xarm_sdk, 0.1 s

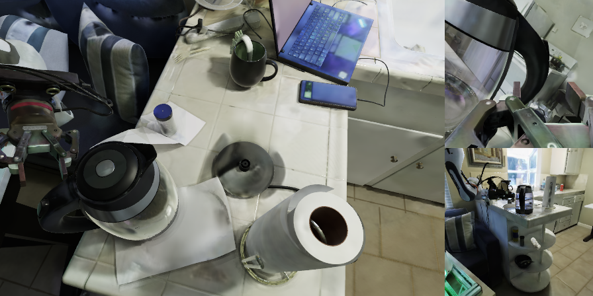R 531 -31 475, 43 -90 1, -77 -36 52, 53. Camera 834 -187 876, 2 45 -89, 100 -3 1
arm.set_servo_cartesian([530.7, -30.9, 475.2, 88.7, -58.3, 26.7])
arm.set_gripper_position(521)

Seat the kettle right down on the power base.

arm.set_servo_cartesian([530.5, -33.2, 477.7, 89.6, -58.8, 26.8])
arm.set_gripper_position(525)
